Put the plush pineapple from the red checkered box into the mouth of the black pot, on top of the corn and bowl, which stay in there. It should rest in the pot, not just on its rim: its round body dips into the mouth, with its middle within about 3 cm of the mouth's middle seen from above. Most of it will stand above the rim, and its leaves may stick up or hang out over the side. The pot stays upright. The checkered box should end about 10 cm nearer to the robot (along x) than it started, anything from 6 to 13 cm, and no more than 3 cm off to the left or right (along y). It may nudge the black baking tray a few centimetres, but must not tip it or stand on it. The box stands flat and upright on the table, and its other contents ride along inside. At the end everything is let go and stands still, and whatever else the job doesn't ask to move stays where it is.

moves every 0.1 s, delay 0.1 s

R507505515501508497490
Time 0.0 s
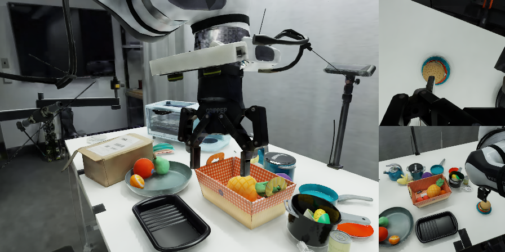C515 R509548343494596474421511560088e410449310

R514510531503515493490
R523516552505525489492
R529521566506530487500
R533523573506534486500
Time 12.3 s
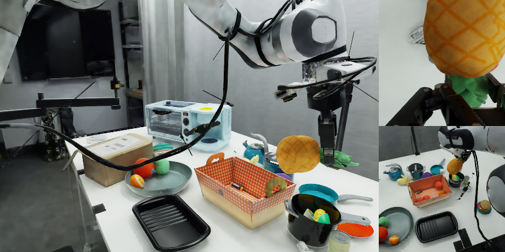C515 R580561386509599492549503587048e467470341

R537550493504499506490
R525557503502500503490
R516557508
R514548509
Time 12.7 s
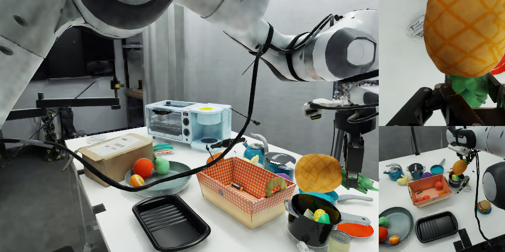C515 R587574380501600493548505587048e477480341

R514540508
R514533506503501498490
R513530505503501498490
R512522505502501498490
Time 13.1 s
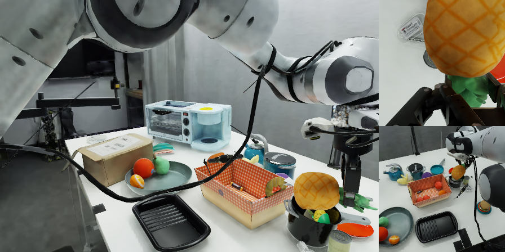C515 R588585381501600494548505588048e480485343

R511516504
R510511503
R510508503
R510507503
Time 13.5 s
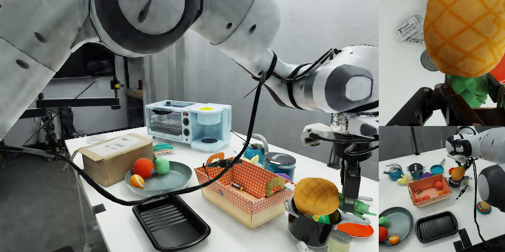C515 R588588382501600494548505588048e481486343

R509507503
R507506502
R506504501
R504503501
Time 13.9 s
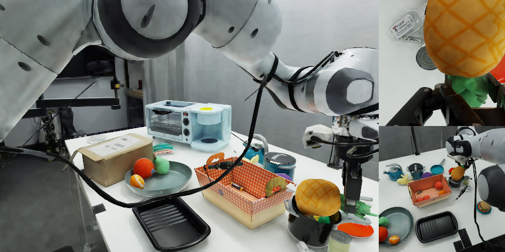C515 R590589382502600495548504588048e482487343

R502502500
R501502500
hold
hold
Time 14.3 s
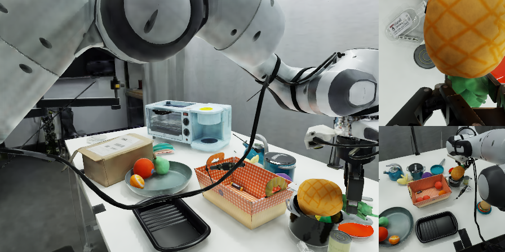C515 R591589382502600496548503587048e483488343

hold
hold
hold
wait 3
R499499499500500500527
